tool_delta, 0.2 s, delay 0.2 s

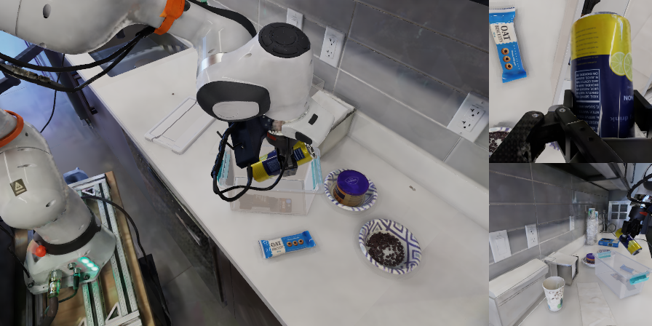R 87 533 474, 10 97 23, -18 -21 96, 58. Camera 758, 0 75 66, 100 0 0

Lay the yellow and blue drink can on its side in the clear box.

R531566532512536531460
